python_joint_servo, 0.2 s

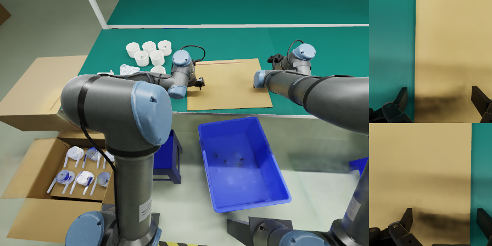R joints -88 -132 -86 -37 101 -2, 758 -368 10, 25 19 -95, 10 -98 -17, 87. L joints -99 -130 -89 -32 85 -17, 718 35 14, 28 -14 -95, 9 -98 17, 87. Camera 85 -1 752, 48 8 -88, 8 -100 -5
right.servo_j([-1.543, -2.312, -1.501, -0.641, 1.756, -0.036])
right.gripper.move(0.087)
left.servo_j([-1.720, -2.276, -1.562, -0.566, 1.477, -0.298])
left.gripper.move(0.087)

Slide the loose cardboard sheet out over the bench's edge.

right.servo_j([-1.543, -2.317, -1.499, -0.639, 1.756, -0.036])
left.servo_j([-1.720, -2.279, -1.564, -0.560, 1.477, -0.298])
left.gripper.move(0.088)
